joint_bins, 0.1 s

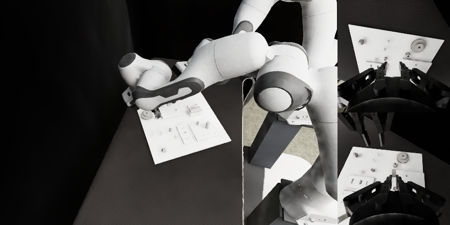R joints -31 29 45 -136 8 186 -89, 594 -67 113, 43 37 -82, 67 -75 0, 11. L joints -16 38 4 -85 -17 112 -93, 643 55 134, -21 -19 -96, 68 -73 -1, 32. Camera 407 676 890, 18 -63 -75, -96 -27 0

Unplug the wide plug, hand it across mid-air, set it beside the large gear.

133 131 122 135 128 126 128 0 128 122 131 121 132 132 131 97
